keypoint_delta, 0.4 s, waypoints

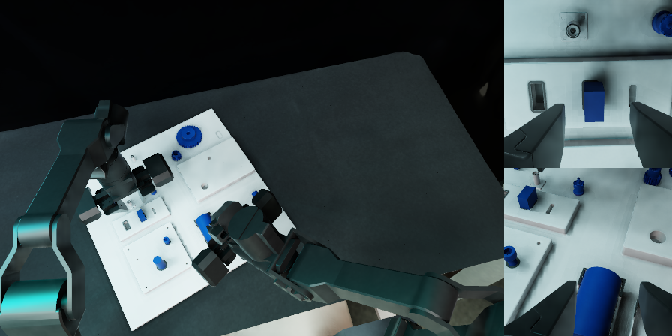R -76 703 266, -62 55 56, 67 -1 75, 30. L -255 739 323, 1 100 -1, 86 0 52, 32. Camera 807, -1 88 48, 100 2 0

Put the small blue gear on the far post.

R500500500503500503497500497 L533518551512487551490494585
